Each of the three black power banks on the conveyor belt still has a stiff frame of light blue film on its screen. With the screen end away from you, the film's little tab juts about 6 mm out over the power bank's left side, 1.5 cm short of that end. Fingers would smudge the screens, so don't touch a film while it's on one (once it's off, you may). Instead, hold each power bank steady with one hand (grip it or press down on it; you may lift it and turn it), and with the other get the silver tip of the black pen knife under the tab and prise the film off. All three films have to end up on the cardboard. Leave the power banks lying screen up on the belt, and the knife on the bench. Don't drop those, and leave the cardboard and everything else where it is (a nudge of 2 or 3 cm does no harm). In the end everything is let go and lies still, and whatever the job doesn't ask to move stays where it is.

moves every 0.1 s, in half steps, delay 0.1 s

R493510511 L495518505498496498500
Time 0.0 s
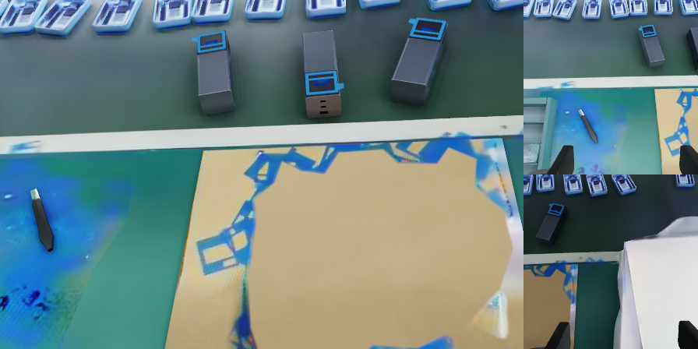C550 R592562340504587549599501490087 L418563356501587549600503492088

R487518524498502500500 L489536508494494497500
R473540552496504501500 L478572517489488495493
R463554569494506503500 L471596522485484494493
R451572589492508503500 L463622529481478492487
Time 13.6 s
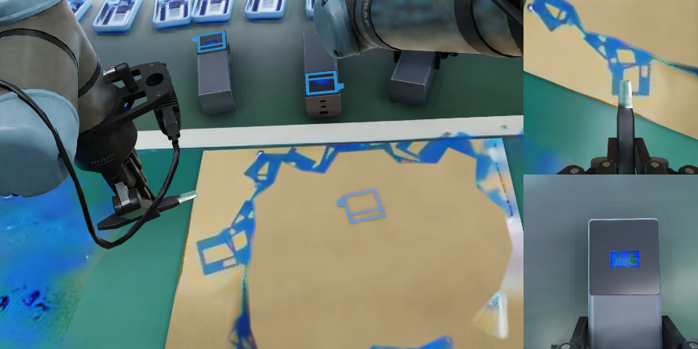C550 R542664438509597522592500461073 L446638356509600503529500404017

R500474500500500500507
R500450500
R492416501497480496500
R484404502495462493500
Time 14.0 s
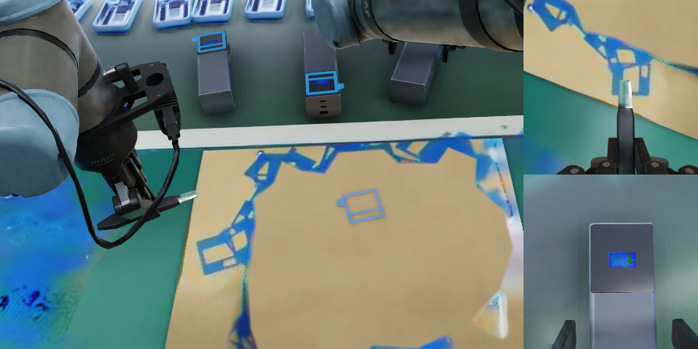C550 R542657438510597522593499462080 L446638356509600503529500404017

R464424505488420485500
R452454504484396482500
R442484506481372478500
R442496504481370480500
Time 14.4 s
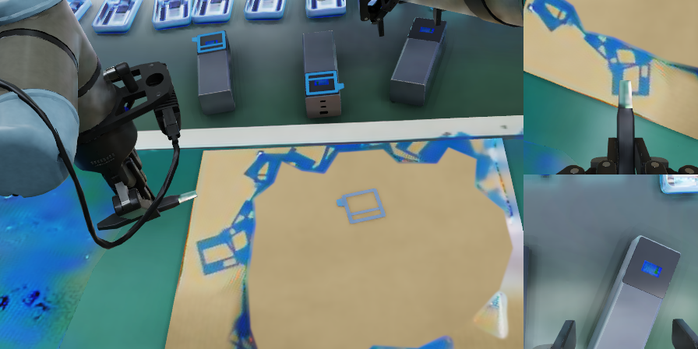C550 R535646439508598518597488521080 L446638356509600503529500404017

R442502506484368482500
R442502506484368484500
R442502504484368486500
R442502504484368486500
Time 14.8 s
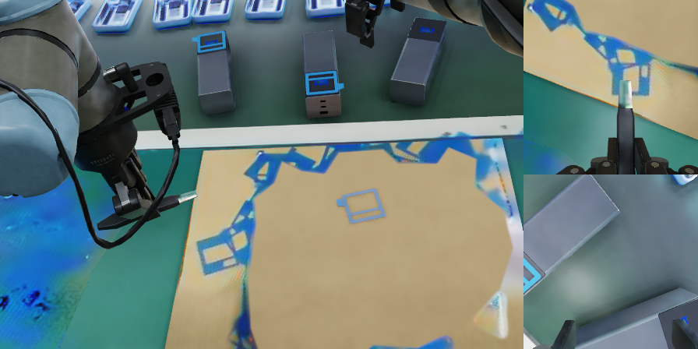C550 R525646439506599513548486587080 L446638356509600503529500404017

R442502504484368488505
R442502506487366490505
R442502504487366492505
R444502503487368494500
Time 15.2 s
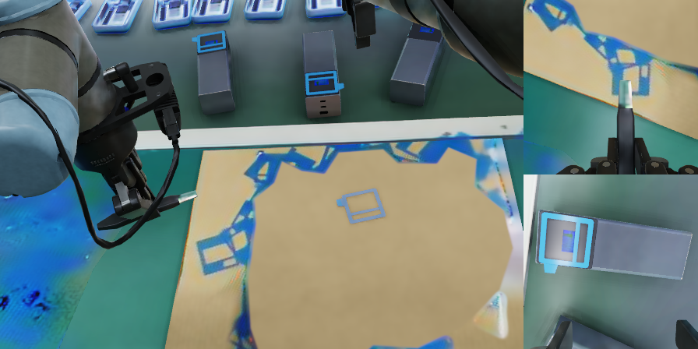C550 R515646440503600508466494594085 L446638356509600503529500404017

R442502504487368496500
R442502506488368498500
R446510503490376499500
R450516503492386501500
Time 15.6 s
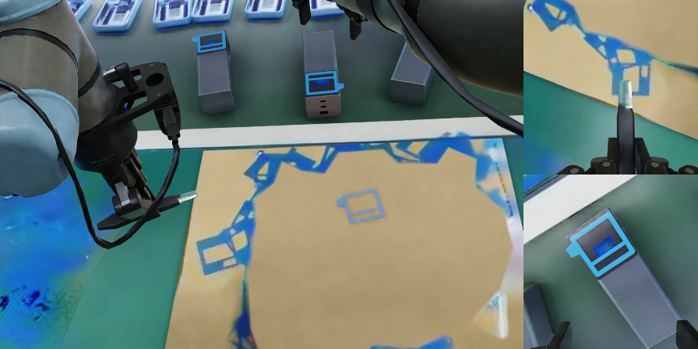C550 R505647441501600502408500539085 L446638356509600503529500404017

R466530500494422503500
R476536501496450503500
R490528501498482500500
R496514501500492500500
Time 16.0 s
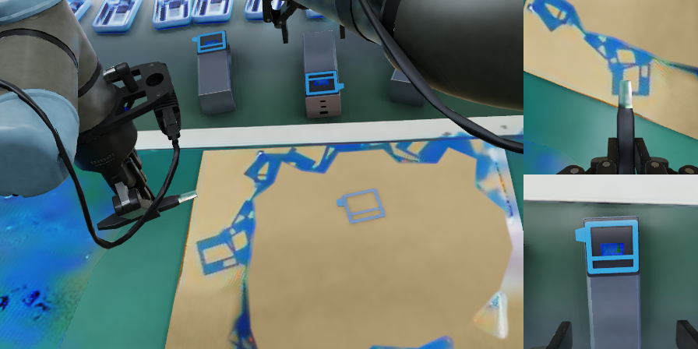C550 R500652441500600500400500502085 L446638356509600503529500404017

hold
hold
R498496500
R498496500
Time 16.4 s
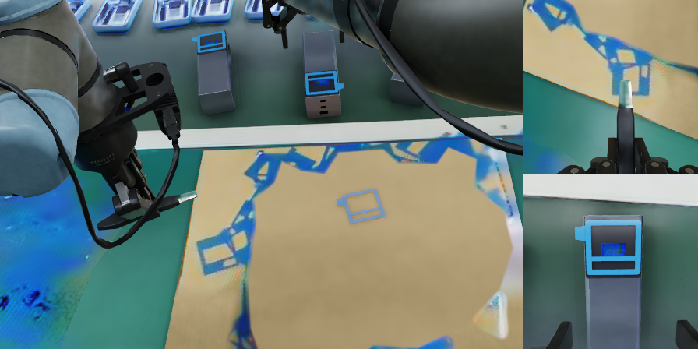C550 R500652441500600500400500502085 L446638356509600503529500404017

R498496500
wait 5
R507518495
R515536490
R515550490500502500495
R511550494500502500495
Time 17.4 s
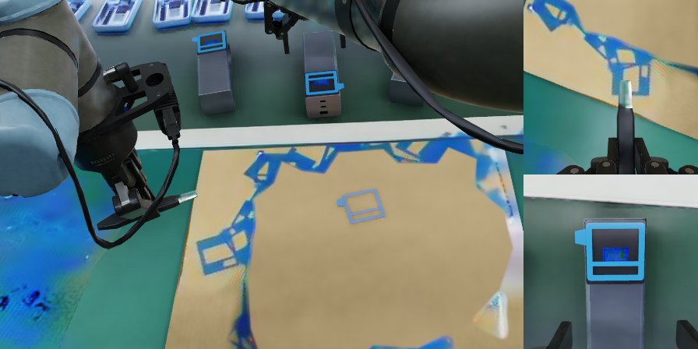C550 R502657440500600500400500501085 L446638356509600503529500404017

R506546499500502500495
R506548497
R506532499
R504518499
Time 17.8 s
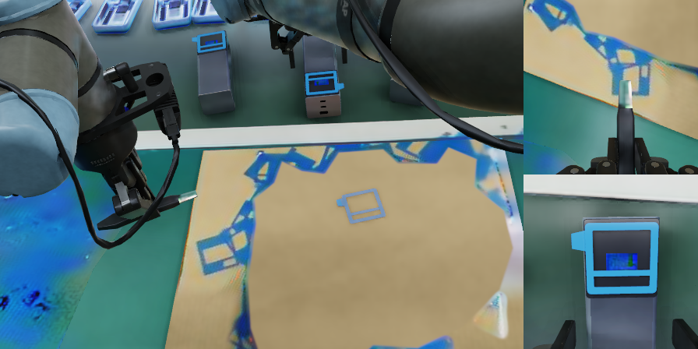C550 R502663440499600501400499502080 L446638356509600503529500404017

R504508499
R504508499
R504508499
R504508499
R504506499
R502504500
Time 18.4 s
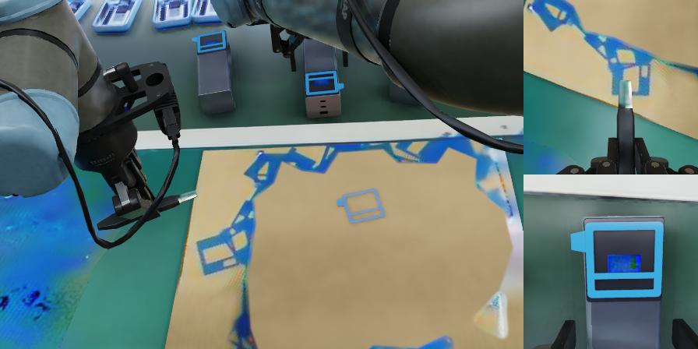C550 R502664440500600500400500502080 L446638356509600503529500404017

hold
hold
hold
hold
R500500500500500500460
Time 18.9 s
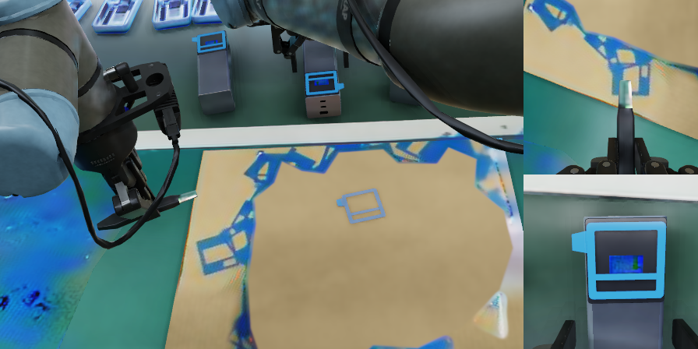C550 R502664440500600500400500502080 L446638356509600503529500404017

R500500500500500500460 L500498500
R500500500500500500460
R500500500500500500460
R500500500500500500460
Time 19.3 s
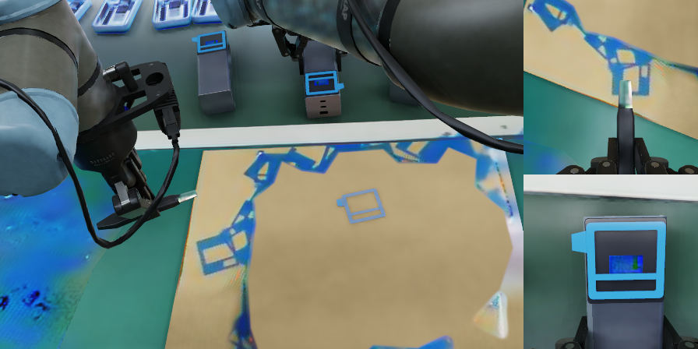C550 R502664440500600500400500502056 L446638356509600503529500404017

R500500500500500500460
R500474500500500500460
R500450500 L500502500
R499416476499520494490
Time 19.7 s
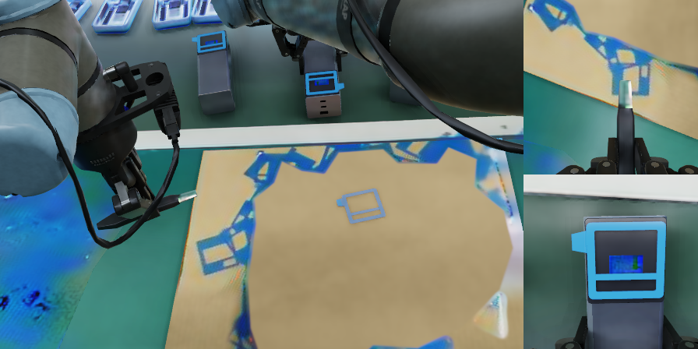C550 R502662439500600499400500502056 L446638356509600503529500404017

R494398456501538490490
R491422416497570480490
R488456397493584477490
R488486380489598475490
